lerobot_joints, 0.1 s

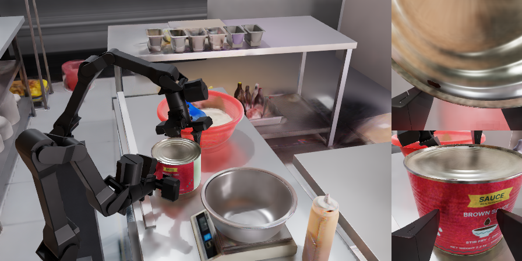R joints 31 89 16 57 -16 -4, 294 -69 105, 66 71 -25, 73 -68 -1, 55. L joints -29 121 105 -57 7 100, 410 55 109, 20 -25 -95, -74 60 -31, 56. Camera 142 -1009 802, 23 84 -50, 96 -26 0
{"right_j1.pos": 30.9, "right_j2.pos": 88.9, "right_j3.pos": 16.2, "right_j4.pos": 57.3, "right_j5.pos": -15.8, "right_j6.pos": -4.1, "right_grip.pos": 64, "left_j1.pos": -28.6, "left_j2.pos": 120.6, "left_j3.pos": 104.6, "left_j4.pos": -56.9, "left_j5.pos": 7.1, "left_j6.pos": 100.1, "left_grip.pos": 65}

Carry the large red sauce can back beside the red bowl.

{"right_j1.pos": 31.6, "right_j2.pos": 88.7, "right_j3.pos": 16.8, "right_j4.pos": 58.9, "right_j5.pos": -15.8, "right_j6.pos": -3.7, "right_grip.pos": 63, "left_j1.pos": -29.5, "left_j2.pos": 119.0, "left_j3.pos": 103.0, "left_j4.pos": -56.5, "left_j5.pos": 8.6, "left_j6.pos": 99.9, "left_grip.pos": 64}
